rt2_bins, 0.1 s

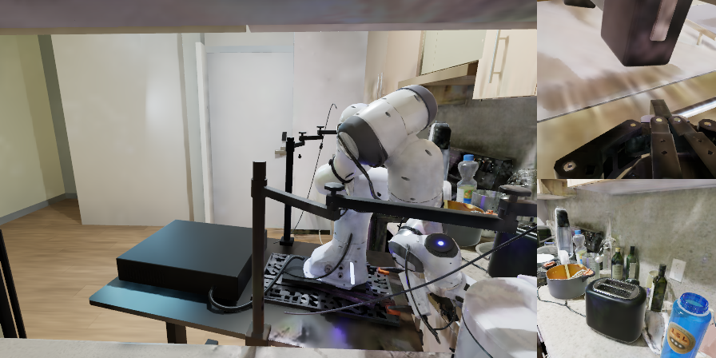R 295 -53 75, 26 44 -86, -19 90 40, 0. Camera -57 -921 687, -23 94 -23, 97 24 0

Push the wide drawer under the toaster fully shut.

0 127 128 132 129 133 130 254
